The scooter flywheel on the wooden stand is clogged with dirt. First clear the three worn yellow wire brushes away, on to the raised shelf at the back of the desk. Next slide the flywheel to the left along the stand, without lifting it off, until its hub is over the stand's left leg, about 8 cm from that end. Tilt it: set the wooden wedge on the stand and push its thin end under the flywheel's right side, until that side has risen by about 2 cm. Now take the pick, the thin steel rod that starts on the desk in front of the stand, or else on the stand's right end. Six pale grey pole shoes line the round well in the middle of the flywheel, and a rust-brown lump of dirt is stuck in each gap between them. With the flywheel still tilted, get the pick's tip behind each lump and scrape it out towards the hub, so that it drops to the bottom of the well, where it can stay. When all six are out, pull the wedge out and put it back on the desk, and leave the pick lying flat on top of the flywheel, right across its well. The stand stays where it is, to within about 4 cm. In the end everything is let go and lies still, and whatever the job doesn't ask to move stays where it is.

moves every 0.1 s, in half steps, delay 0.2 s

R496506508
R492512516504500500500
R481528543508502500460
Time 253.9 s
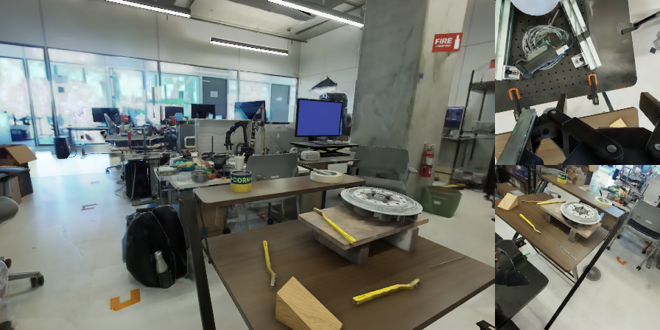C511 R599496297494597477406487468089e664401214

R470544565512502500460
R457566593518504499460
R449584614520504497460
R444596630522504497469
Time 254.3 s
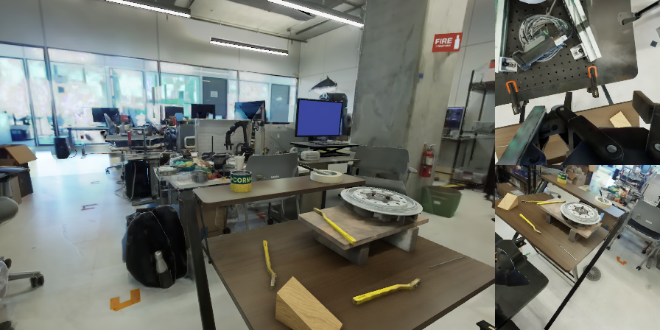C511 R596499303492598481406486469071e662398218

R442600638522506495478
R440600646522506495488
R436600648522506495500
R435600650522506497500
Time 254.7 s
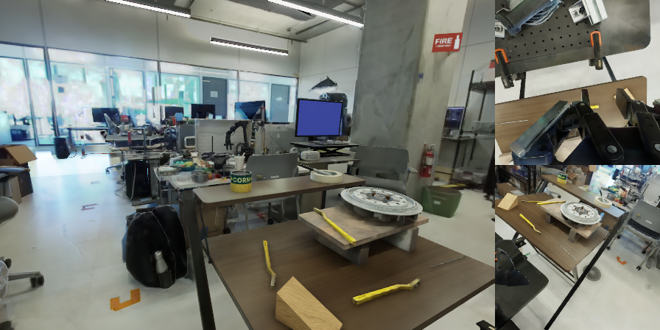C511 R588512319491599494405490469037e652392234

R431602650522506497500
R430602648522508499500
R428604648522508501500
R426604648522508501500
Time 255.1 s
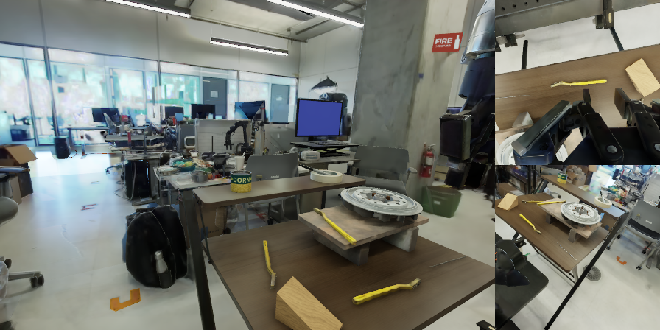C511 R580525340492599507405495470036e638392257

R427604650522508503500
R429604652522508503500
R429604652524506503500
R434594636522506501500
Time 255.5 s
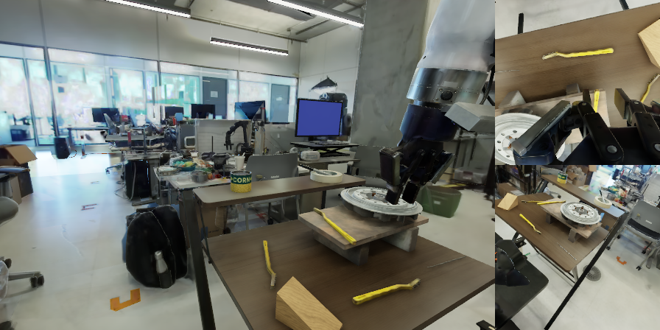C511 R571539359492598519404498473036e628399280

R440582620520504501500
R453560593516504500500
R464540571514502500500
R477520547510500500500
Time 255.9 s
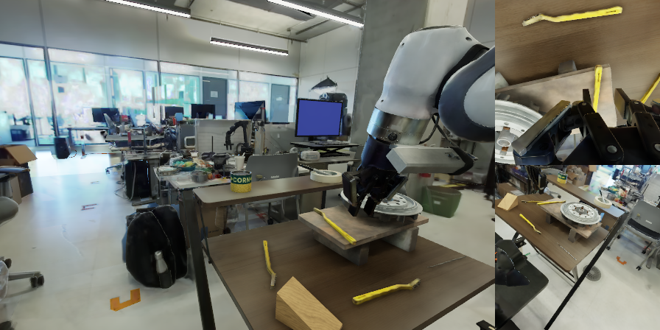C511 R563552377492596528403499476036e616411294

R487506530508500500500
R495498518
R498496514
R498496510
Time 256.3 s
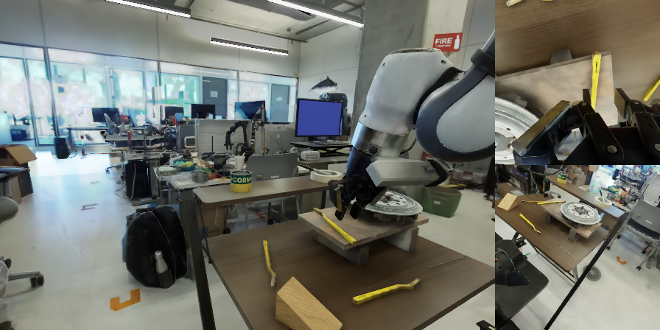C511 R559557383492595532403500476036e611417298

R498498508
R498498506
hold
hold
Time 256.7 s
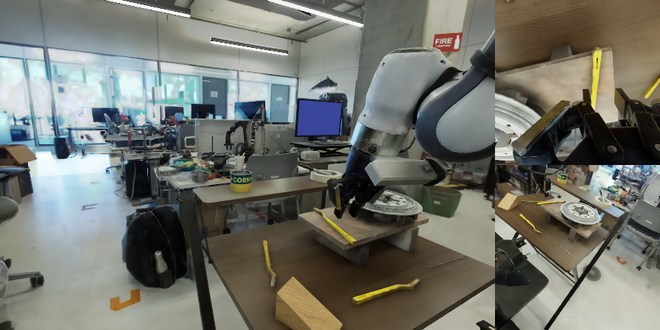C511 R559556384492594533403500476036e610417298

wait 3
R504506498
R506512494
R508528490
R510540488
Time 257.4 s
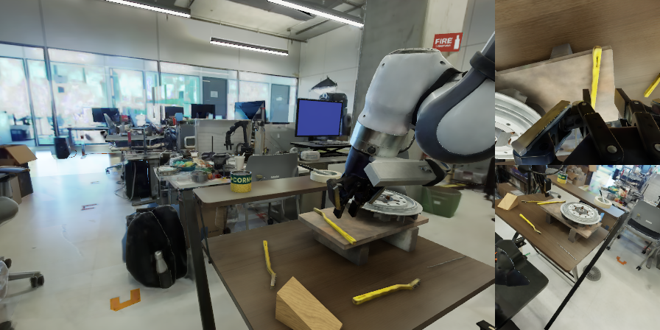C511 R559556384492594534403500476036e610418298

R508548488
R506550490
R504544492
R502536496
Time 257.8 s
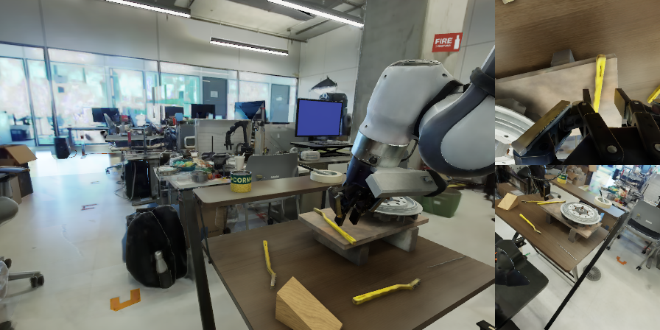C511 R560562383492594534403501476036e608420299

R500526500
R498522502
R498516504
R498512502
